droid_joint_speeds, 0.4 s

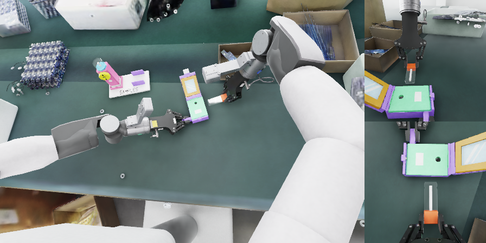R joints 74 33 -104 -42 30 -16 71, 497 -210 35, -13 41 -90, 96 27 -1, 24. L joints -50 33 100 -77 -53 -13 -14, 413 -67 16, 27 -87 -41, -96 -29 1, 10. Camera 152 -204 737, 33 19 -92, 6 -98 -18

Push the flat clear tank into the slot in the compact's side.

[-0.01, -0.15, -0.11, 0.25, 0.10, -0.13, 0.03, 0.84, 0.00, 0.00, 0.00, 0.00, 0.00, 0.00, 0.00, 1.00]
